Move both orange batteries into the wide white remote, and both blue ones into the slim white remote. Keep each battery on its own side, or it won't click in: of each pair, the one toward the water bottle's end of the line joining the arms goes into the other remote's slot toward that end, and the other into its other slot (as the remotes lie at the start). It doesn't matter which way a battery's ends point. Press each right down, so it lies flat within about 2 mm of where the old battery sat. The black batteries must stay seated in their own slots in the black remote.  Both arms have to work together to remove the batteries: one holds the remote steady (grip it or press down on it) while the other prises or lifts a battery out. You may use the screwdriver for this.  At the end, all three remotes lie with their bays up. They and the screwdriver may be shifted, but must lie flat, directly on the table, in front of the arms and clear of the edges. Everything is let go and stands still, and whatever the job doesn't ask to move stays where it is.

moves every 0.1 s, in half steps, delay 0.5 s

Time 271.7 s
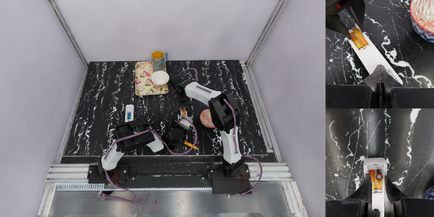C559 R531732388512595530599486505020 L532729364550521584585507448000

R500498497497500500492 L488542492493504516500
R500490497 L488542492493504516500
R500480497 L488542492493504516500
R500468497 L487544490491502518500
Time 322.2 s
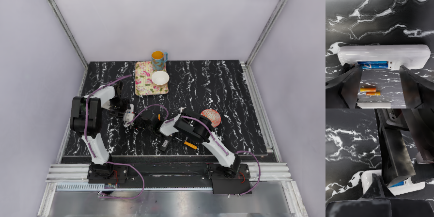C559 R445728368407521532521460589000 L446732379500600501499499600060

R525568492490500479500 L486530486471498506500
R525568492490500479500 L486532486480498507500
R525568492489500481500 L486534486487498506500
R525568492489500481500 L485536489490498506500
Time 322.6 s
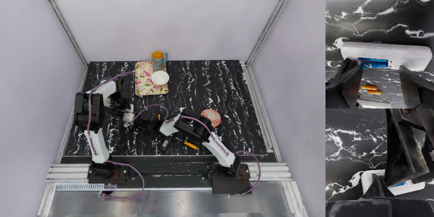C559 R445728368407521532521460589000 L447731379499599488499512599058

R525568492489500481500 L485534489490498506500
R525568492489500481500 L485536489490498506500
R525568492489500481500 L485536489490498506500
R525568492489500481500 L485536489490498506500
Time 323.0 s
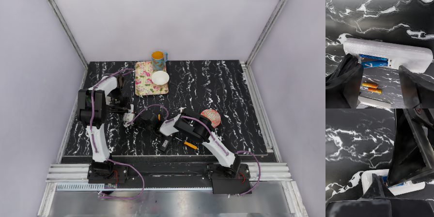C559 R445728368407521532521460589000 L447730380500598480499520598057

R525568492489500481500 L492516494494498502514
R525568492489500481500 L500496500500500500507
R525568492490500479500 L500492500
R525568492489500481500 L500488506
R525566492489500481500 L500476506509510495500
R523568491489500481500 L501462504516518491500
R525568492490500479500 L503456500522528486500
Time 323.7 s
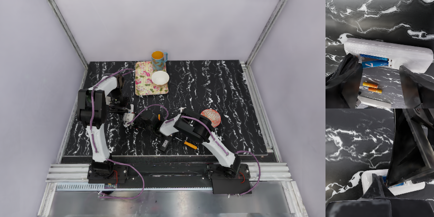C559 R445728368407521532521460589000 L447730379500598479499521598063

R525568492489500481500 L506450498529532481500
R525568492489500481500 L510454497530532480500
R525568492489500481500 L513462497529530478500
R525568492489500481500 L514474498526526481500
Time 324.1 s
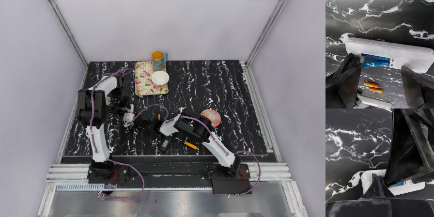C559 R445728368407521532521460589000 L447730379500598479500521598064

R525568492489500481500 L515480496521526482500
R525568492490500479500 L515482490519526482500
R525568492489500481500 L516484484519526482500
R525568492489500481500 L514484483518566485500
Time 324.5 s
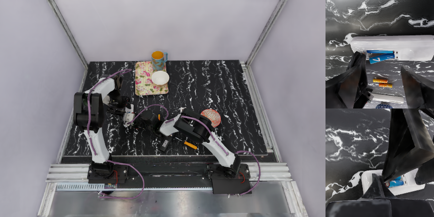C559 R445728368407521532521460589000 L447726377503599488514512598064

R525568492489500481500 L511484483518606490500
R525568492490500479500 L509486482517642496460
R525566495490502479500 L503486485518662500460
R525568495490502479500 L505488490520672502467
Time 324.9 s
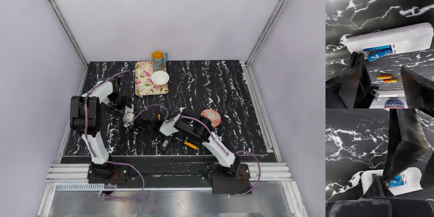C559 R445728368407521532521460589000 L448726378508600498525500597064

R525568495490502479500 L507486496524676501494
R525568495490502479500 L506482500520630499500
R525566495490502479500 L503484503513584500500
R525568495490502479500 L501484507509542498500
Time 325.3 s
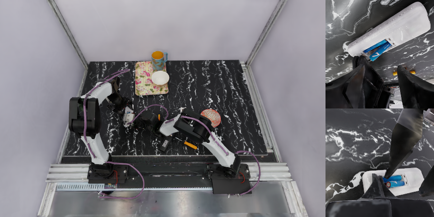C559 R444728367407521531521460589000 L448725376512599502562490578039

R525568495490502479500 L503484510506522498500
R525568495490502479500 L506484510505514496500
R525568495490502479500 L508484512505510496500
R525568495490502479500 L508486509505506496500
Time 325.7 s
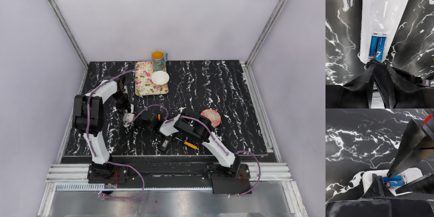C559 R444728367407521531521460589000 L448726374512599500598488517020

R525568495490502479500 L507490505
R525568495490502479500 L507496499
R525568495490502479500 L507496499
R525566495490502479500 L507496502
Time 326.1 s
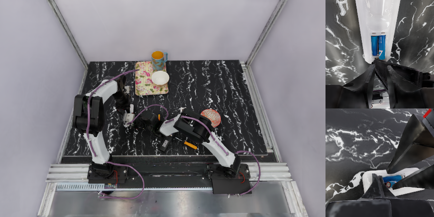C559 R444728367407521531521460589000 L447725374512599500599488505020

R525566495490502479500 L504496502
R525568495490502479500 L504496502
R525568495490502479500
R525566495490502479500
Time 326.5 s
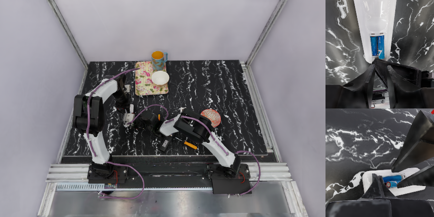C559 R444728367407521531521460589000 L448724375513599501599487502020

R525566495490502479500
R525568495490502479500 L501510504
R525568495490502479500 L504520507
R525566495490502479500 L504522507
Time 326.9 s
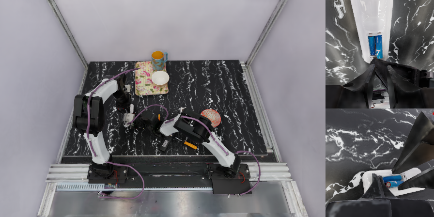C559 R444728367407521531521460589000 L448724375514599501599486502020

R525568495490502479500 L502528506
R525568495490502479500 L501532504
R525566495490502479500 L501536504
R525568495490502479500 L500538500
R525568495490502479500 L500542497
R525568495490502479500 L499544493
R525568495490502479500 L499538493
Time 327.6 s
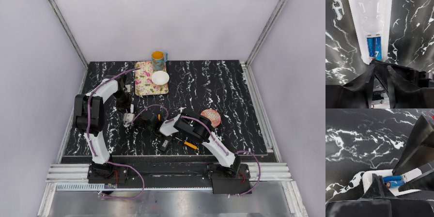C559 R444728367407521531521460589000 L449724375514599502599486502020

R525566495490502479500 L499532493
R525566495490502479500 L499526493
R525566495490502479500 L499524493
R525566495490502479500 L499522493
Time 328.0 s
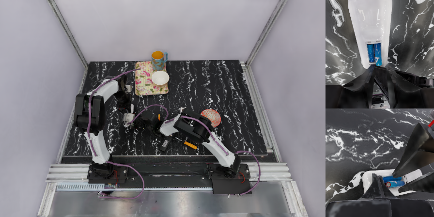C559 R444728367407521531521460589000 L449727377514599503599486502020

R525568495490502479500 L499514496
R526566496490502479500 L500504500
R525568495490502479500
R525568495490502479500
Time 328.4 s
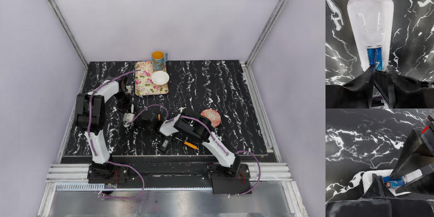C559 R444728367407521531521460589000 L449729376514599503599486502020

R526568496490502479500 L500498500500502500480
R525566495490502479500 L500498500500502500480
R525568495490502479500 L500498500500502500489
R525568495490502479500 L500498500500500500492
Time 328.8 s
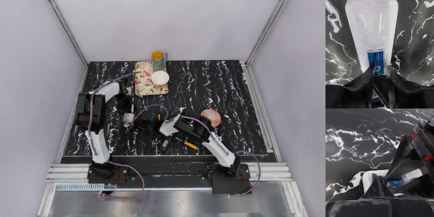C559 R444728367407521531521460589000 L449731376514599501599486503020

R525568495490502479500 L500498500500502500492
R525568495490502479500 L500498500500500500492
R525568495490502479500 L500490500
R525568495490502479500 L500480500
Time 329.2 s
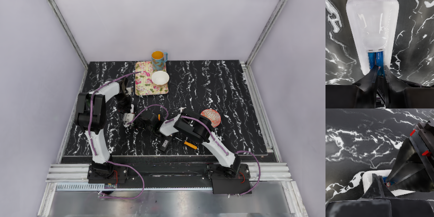C559 R444728367407521531521460589000 L449731376514599501599486503009

R525566495490502479500 L500468500
R525568495490502479500 L500456500
R525568495490502479500 L500442503
R525568495490502479500 L501432502
R525568495490502479500 L501440502
R525568495490502479500 L500452500
R525568495490502479500 L499462498
R525566495490502479500 L497468500
R525566495490502479500 L500468503
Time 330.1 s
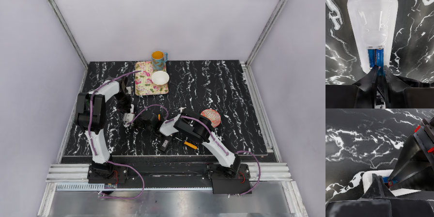C559 R444728367407521531521460589000 L449729376514599500599486503009

R525566495490502479500 L498468504
R525568495490502479500 L500472506
R525568495490502479500 L500480506
R525568495490502479500 L498492501
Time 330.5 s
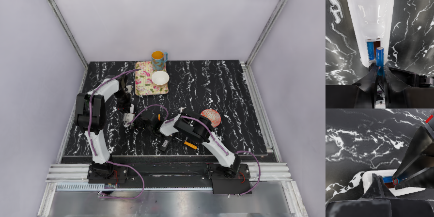C559 R444728367407521531521460589000 L449726375513599499599487503009

R525566495490502479500
R525568495490502479500 L499504498
R525568495490502479500 L499506498
R525566495490502479500 L498506501
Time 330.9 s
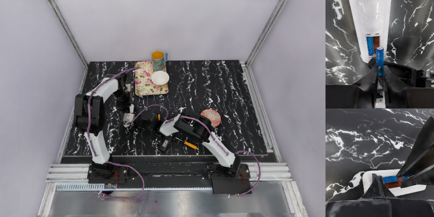C559 R444728367407521531521460589000 L449723376514599501599486502009

R525566495490502479500 L498504501
R525568495490502479500 L498504501
R525568495490502479500 L498504501
R525568495490502479500 L498504501
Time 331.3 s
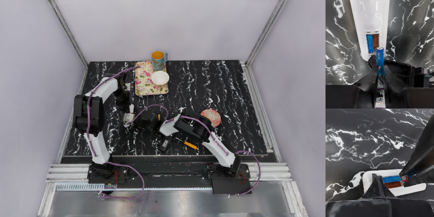C559 R444728367407521531521460589000 L449722376514599502599486502009

R525566495490502479500 L500504500
R525566495490502479500 L500504500
R525568495490502479500 L500504500
R525568495490502479500 L499504498
R525566495490502479500 L499504498
R525568495490502479500 L500504497
R525568495490502479500 L502504499
R525568495490502479500 L500504497
R525568495490502479500 L529502497505500503492
R525566495490502479500 L558500498511500507492
R525566495490502479500 L580498498516500507492
R525568495490502479500 L591498499521498509492
R525568495490502479500 L586496503522494508492
R525568495490502479500 L583492508523490509492
R526568496490502479500 L560488512521490506492
R525568495490502479500 L578488499516492500492
R525566495490500479500 L593486495514494498492
R525566495490500479500 L604486499516494497492
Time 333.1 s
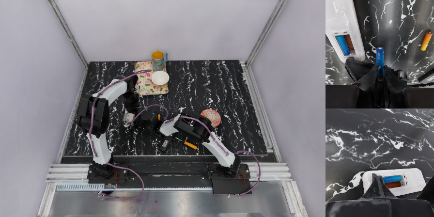C559 R444728367407521531521460589000 L462723374512599503599488498009

R525566495490500479500 L607486499514496491492
R526566494492500478500 L634488494511498483492
R525568492492498478500 L653490489510498478492
R525566492492498478500 L625494499512494490492
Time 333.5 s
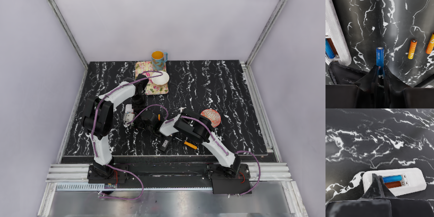C559 R444728367407521532522460589000 L468724375504599512600497499009

R525566492492498478500 L578496512513490494492
R525566492492498478500 L571496516516490500492
R525566492493498480500 L571496516518490503492
R525566492493498480500 L591496518522492505492
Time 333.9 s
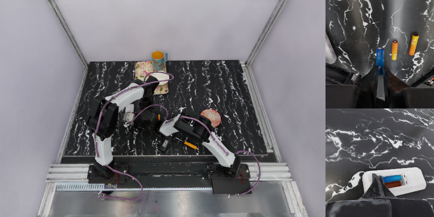C559 R445728368408521533523461589000 L481723374502598518600499498009

R523564493492498481500 L569498510518494506492
R523564493492498481500 L550516510516492507492
R523564493492498481500 L532528513515490508492
R523564493492498481500 L530536517516492507492
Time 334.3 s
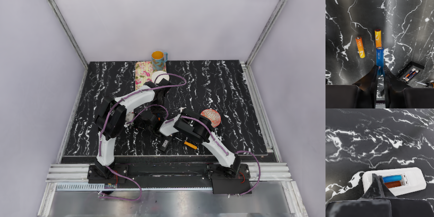C559 R445728368408521533523460589000 L495723372505598520600495499009

R523564493492498481500 L534534518518494506492
R523564493492498481500 L532516520517496501492
R523564493492498481500 L525510523517496499492
R523564493492498481500 L518508527517494499492
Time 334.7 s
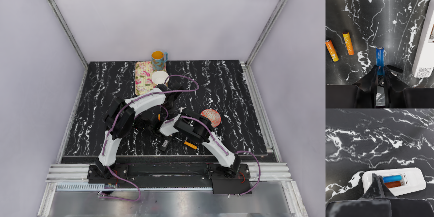C559 R445728368408521533523460589000 L507725372504597524600496498009

R523564493492498481500 L512510527517494499492
R523564493492498481500 L509516523516496500492
R523564493492498481500 L507520518514496501492
R523564493492498481500 L503524513511498504492
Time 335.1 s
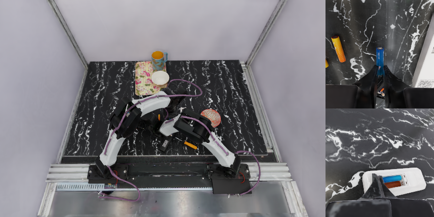C559 R445728368408521533522460589000 L509731371500597525600500499009

R523564493492498481500 L501528510510498505492
R523564493492500481500 L499528508508498504492
R523564493492500481500 L498520507508498504492
R523562493492498481500 L498514507510498502492
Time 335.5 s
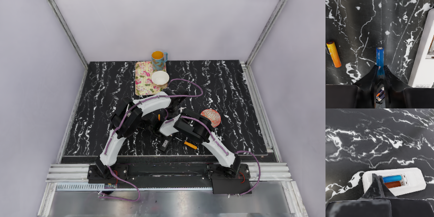C559 R445728368408521533522460589000 L511732373502596528600498500009

R523564493492500481500 L501508507510498502492
R523564493492500481500 L500508506510498502492
R523564493492500481500 L500506506508498504492
R523564493492500481500 L500506506508498504492
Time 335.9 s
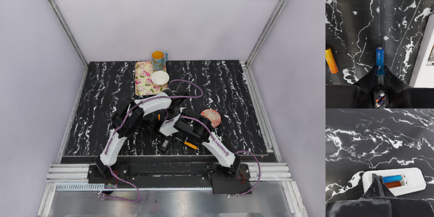C559 R445728368408521533522460589000 L512735373501596529600498501009

R523564493492500481500 L498504507508498504492
R525564492490500479500 L497504505505498503492
R523564493492500481500 L497504503
R523564493492500481500 L497504503
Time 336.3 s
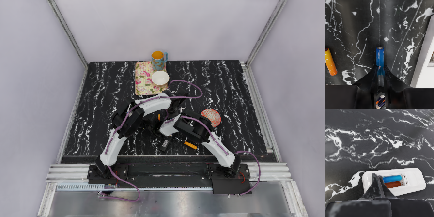C559 R445728368408521533522460589000 L512736373502596529600498501009

R523564493492498481500 L497502503503498500514
R523564493492500481500 L497502503502498499511
R523564493492500481500 L497496503502498499510
R523564493492500481500 L501490502
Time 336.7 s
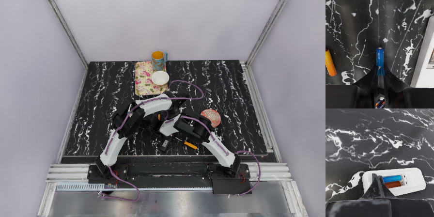C559 R445728368408521533522460589000 L512736374500595532600499501009

R523564493492500481500 L501470502
R523564493492498481500 L501448502
R523564493492500481500 L473418502494500502509
R523564493492500481500 L446388504490500506509
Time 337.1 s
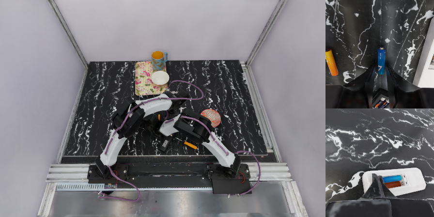C559 R445728368408521533522460589000 L511736374499595533600500501019

R523564493492500481500 L421392509488500505506
R523564493492500481500 L400410509490500503500
R523564493492500481500 L389436505487500503500
R523564493492500481500 L415460493488504505500
R523564493492500481500 L422476488485506504500
R523564493492500481500 L420478489487508503500
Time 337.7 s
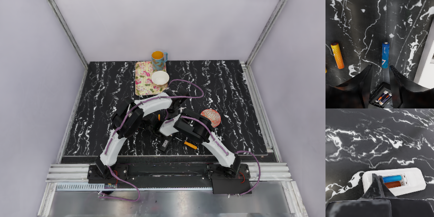C559 R445728368408521533522460589000 L509731373496595530600504501028

R523564493489500481500 L406476491487506503500
R523564493492500481500 L422468498492504499500
R523564493492500481500 L425464501493504498500
R523564493492500481500 L425468498492506499500
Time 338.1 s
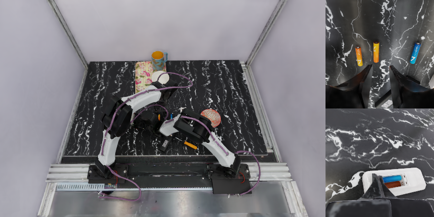C559 R445728368408521533522460589000 L495724377493596528600506505028

R523564493492500481500 L411474497488506502500
R523564493490500479500 L428474498490504501500
R523564493492500481500 L424474496490506501500
R523564493492500481500 L423474492490508501500
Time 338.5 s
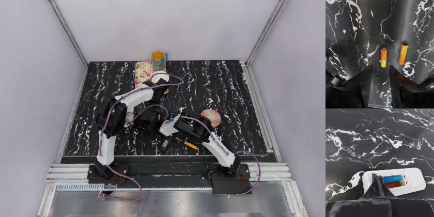C559 R445728368408521533522460589000 L483725376489597523599510505028

R523564493492500481500 L409474491487506500500
R523564493492500481500 L424472494492504499500
R523564493492500481500 L431472493492506499500
R523564493490500482500 L443476488492508499500
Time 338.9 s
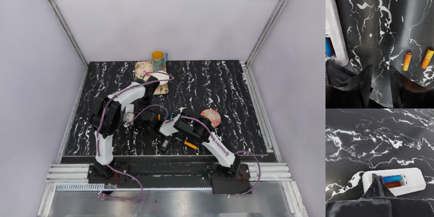C559 R445728368408521533522460589000 L471725378487597519599513505028

R523564493492500481500 L446476488492508499500
R523564493492500481500 L447478490492506499500
R525564492490500479500 L453476490492504499500
R523564493490500479500 L464476488493504498500
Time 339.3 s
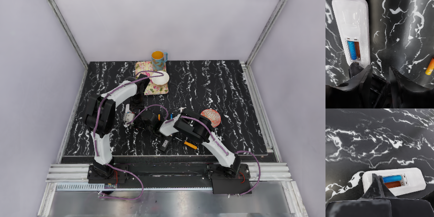C559 R445728368408521533522460589000 L459725379484598516599515505028

R523564493490500479500 L473480486493504498500
R523564493490500479500 L476484487493504498500
R523564493492500481500 L476488487493504498500
R523564493490500479500 L477490488493502498500
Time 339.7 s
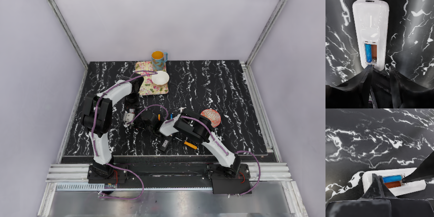C559 R445728368408521533522460589000 L452725379483598514599517504028

R523564493492500481500 L475492489493502498500
R523564493490500479500 L479492491493502498500
R523564493492500481500 L482490491493502498500
R523564493492500481500 L488490492495502497500
